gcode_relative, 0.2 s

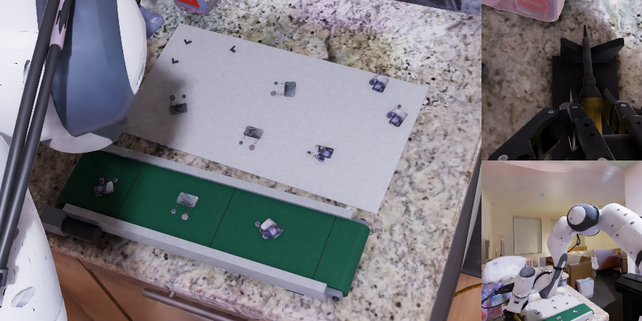R 660 218 42, 53 2 -85, 5 -100 0, 25. Camera 9 -204 863, 51 19 -84, 10 -98 -16

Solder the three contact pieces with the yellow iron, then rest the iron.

G91 G1 X0.1 Y0.0 Z-0.8 A0.0 B0.0 C0.0 S0.3
